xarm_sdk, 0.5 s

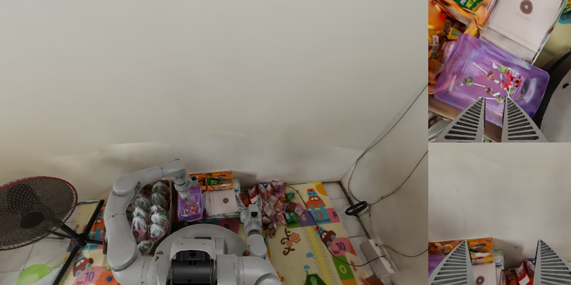R 409 -247 551, 93 -1 -36, -1 -100 1, 119. L 487 110 338, -1 -5 -100, -85 -53 4, 33. Camera -125 -64 1653, 64 0 -77, 0 -100 0
right.set_servo_cartesian([408.7, -247.3, 551.1, 179.1, -69.0, 0.3])
right.set_gripper_position(841)
left.set_servo_cartesian([487.2, 109.7, 338.5, 177.9, -1.9, -57.9])
left.set_gripper_position(237)

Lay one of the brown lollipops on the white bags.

left.set_servo_cartesian([502.8, 96.8, 290.9, 180.2, -1.7, -44.7])
left.set_gripper_position(251)
